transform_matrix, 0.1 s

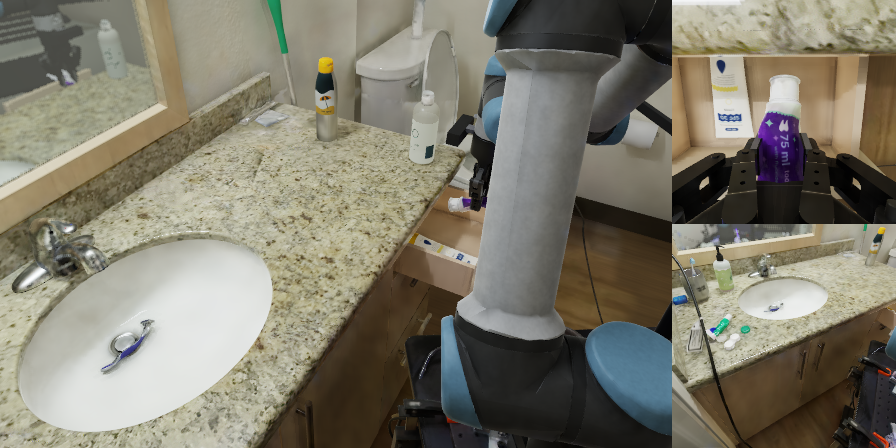R 573 -11 -18, 1 1 -100, 84 -54 0, 30. Camera -321 338 631, 78 -4 -62, -5 -100 0
matrix: 0.543 0.840 0.009 0.573 0.840 -0.543 0.010 -0.011 0.013 0.002 -1.000 -0.018; gripper: 0.030

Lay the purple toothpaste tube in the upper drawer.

matrix: 0.542 0.840 0.020 0.580 0.839 -0.543 0.040 0.001 0.045 -0.005 -0.999 -0.027; gripper: 0.000
